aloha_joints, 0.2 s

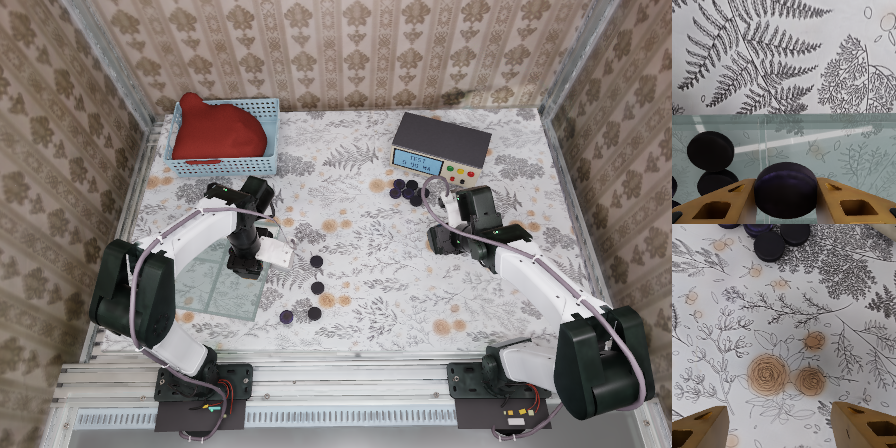R joints 14 70 40 -25 -1 -1, 298 -226 90, 54 14 -83, 26 -96 0, 50. L joints -23 92 60 -60 0 77, 242 209 59, -4 1 -100, -99 15 4, 28. Camera -156 -6 944, 49 3 -87, 0 -100 -4
[-0.401, 1.608, 1.054, -1.055, 0.000, 1.340, 0.30, 0.252, 1.224, 0.695, -0.441, -0.015, -0.012, 0.54]

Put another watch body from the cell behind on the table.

[-0.644, 1.614, 1.028, -1.000, -0.002, 1.011, 0.19, 0.252, 1.224, 0.695, -0.441, -0.015, -0.012, 0.54]
